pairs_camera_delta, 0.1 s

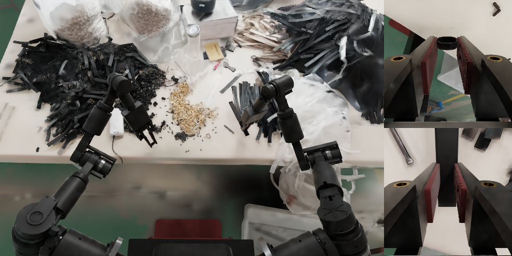R 262 -3 1264, -5 36 93, 93 -34 18, 15. L -190 70 1216, 30 71 64, 75 -59 30, 21. Camera 1195, 2 -41 -91

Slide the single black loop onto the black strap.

R: position x=+2 y=+14 z=-20 rotation rx=+0.3 ry=-5.1 rz=-11.3 grip=-5 | L: position x=+62 y=-5 z=+0 rotation rx=+0.7 ry=-4.5 rz=-11.2 grip=-5
